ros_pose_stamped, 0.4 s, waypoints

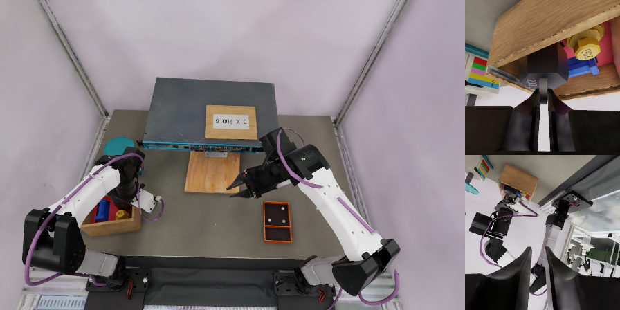R 191 -62 309, 7 58 -81, -86 -37 -34, 18. L 262 342 121, 7 25 -96, -94 35 2, 9. Camera -140 -46 964, 57 -1 -82, 2 -100 3
right_pose: {position: {x: 0.1910, y: -0.0617, z: 0.3087}, orientation: {x: -0.819, y: 0.484, z: 0.124, w: 0.281}}
right_gripper: {position: 0.0175}
left_pose: {position: {x: 0.2624, y: 0.3423, z: 0.1209}, orientation: {x: -0.565, y: 0.814, z: 0.084, w: 0.103}}
left_gripper: {position: 0.0090}

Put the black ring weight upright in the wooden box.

right_pose: {position: {x: 0.1911, y: -0.0616, z: 0.3095}, orientation: {x: -0.819, y: 0.484, z: 0.123, w: 0.282}}
right_gripper: {position: 0.0180}
left_pose: {position: {x: 0.2649, y: 0.3432, z: 0.1089}, orientation: {x: -0.567, y: 0.813, z: 0.081, w: 0.108}}
left_gripper: {position: 0.0000}
